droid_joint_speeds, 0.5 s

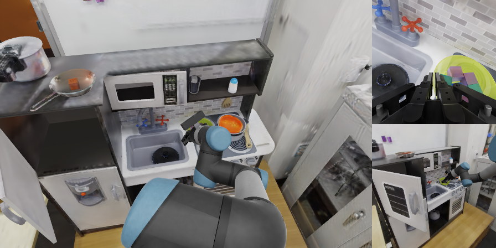R joints -211 -49 92 -172 -61 -48, 801 -184 65, 72 13 -68, 36 -90 22, 5. Camera 160 -1 815, 67 -17 -72, -24 -97 1

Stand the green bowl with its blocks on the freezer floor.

[-0.01, -0.58, 0.67, -0.09, 0.01, -0.01, 1.00]
